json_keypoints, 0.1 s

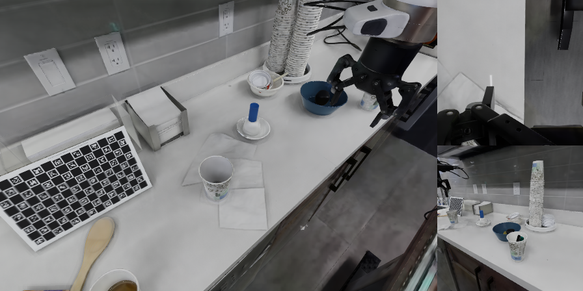R 390 135 265, 1 1 -100, -100 0 -1, 88. Camera 273 600 581, 52 -43 -74, -63 -78 1
{"arm": {"points": [389.0, 133.8, 385.1, 444.0, 134.8, 265.6, 336.2, 134.5, 264.6]}}

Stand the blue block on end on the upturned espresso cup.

{"arm": {"points": [392.6, 132.4, 383.0, 446.8, 133.0, 263.2, 339.3, 132.7, 262.8]}}
